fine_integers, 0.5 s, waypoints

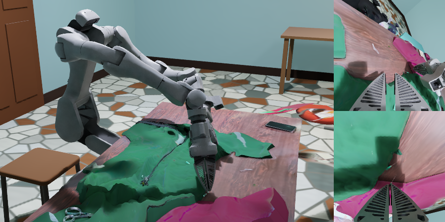R 721 -434 52, 32 -53 -79, 87 49 3, 4. L 667 -128 100, 49 -67 -55, -16 -69 70, 23. Camera 1014 -1666 808, -32 88 -34, 94 34 0
72070,-43366,5247,12878,21714,-4087,376,66734,-12777,9973,22378,747,6763,2251

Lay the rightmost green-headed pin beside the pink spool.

72351,-33336,7250,9907,23470,2944,0,66732,-12774,9978,22370,756,6775,2220
